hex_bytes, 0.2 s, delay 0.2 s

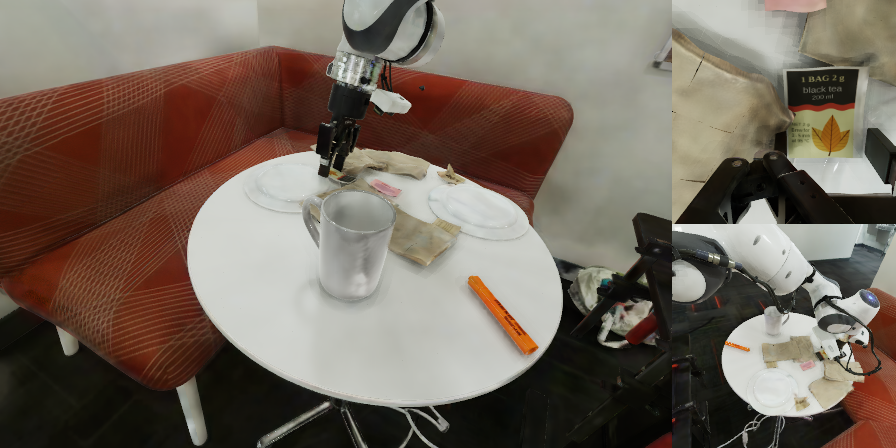R 16 323 609, -17 96 -20, -46 -26 -85, 61. Camera 341, 5 60 80, 100 -8 0

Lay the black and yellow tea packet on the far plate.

8077FD7F57F77F5802CC8
